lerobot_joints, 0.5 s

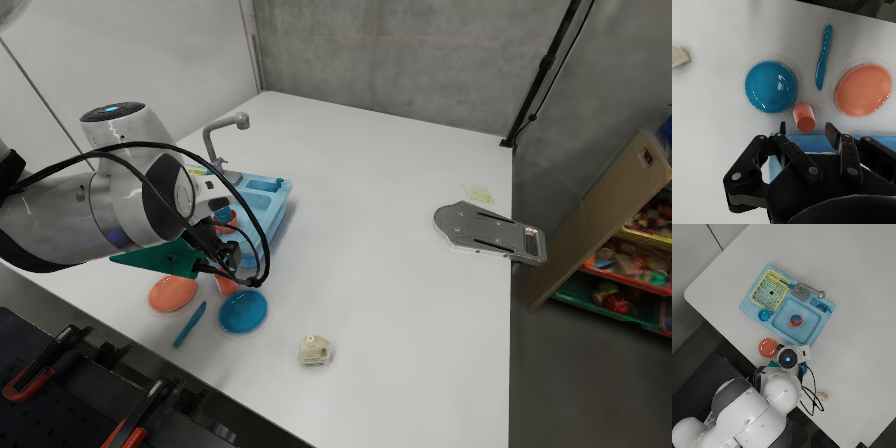R joints -5 32 -4 -146 -46 182 31, 428 0 82, 8 -1 -100, -16 99 -3, 62. Camera 203 -357 563, 65 27 -71, 40 -92 1
{"j1.pos": -4.9, "j2.pos": 31.5, "j3.pos": -3.7, "j4.pos": -145.5, "j5.pos": -46.3, "j6.pos": 181.5, "j7.pos": 30.5, "grip.pos": 71}

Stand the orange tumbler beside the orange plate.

{"j1.pos": -5.5, "j2.pos": 32.2, "j3.pos": -3.2, "j4.pos": -145.4, "j5.pos": -46.4, "j6.pos": 183.9, "j7.pos": 29.5, "grip.pos": 70}
